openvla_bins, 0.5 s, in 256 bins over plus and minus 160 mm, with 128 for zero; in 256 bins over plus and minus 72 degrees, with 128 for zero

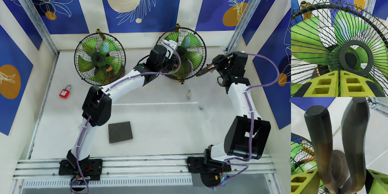R 371 -166 936, 6 -48 87, 68 66 32, 50. L 140 -217 955, 57 -51 64, 81 50 -32, 0. Camera 962, -2 -51 -86

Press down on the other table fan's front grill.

128 128 129 128 128 128 26 128 128 128 128 128 128 0
